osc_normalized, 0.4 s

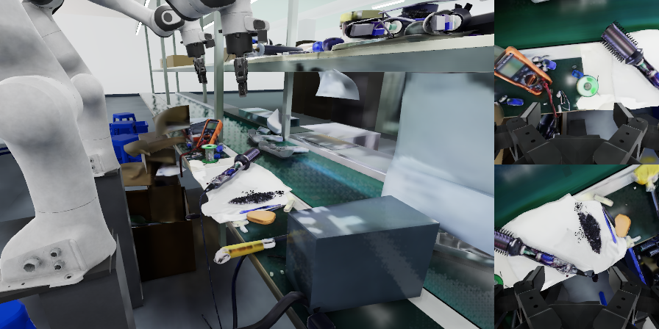R 464 -165 343, 9 0 -100, -44 -90 -4, 75. L 455 266 358, 19 -1 -98, -10 -100 -1, 85. Camera 147 -904 399, 38 86 -34, 91 -41 0

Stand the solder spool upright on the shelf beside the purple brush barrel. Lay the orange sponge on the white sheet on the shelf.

[-0.004, -0.161, -0.262, -0.003, 0.010, -0.123, -0.77, -0.035, -0.015, -0.239, -0.004, 0.008, -0.021, -1.00]
